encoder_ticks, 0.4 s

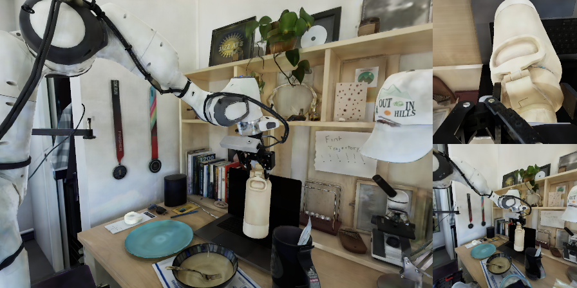R joints -7 10 -3 -109 9 139 -21, 680 -92 297, 33 5 -94, -9 100 2, 68. Camera 73 -536 498, 67 74 -12, 74 -67 1
1973,2167,2017,812,2152,3627,1807,68

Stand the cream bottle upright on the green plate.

2034,1924,2088,536,2065,3679,2001,28
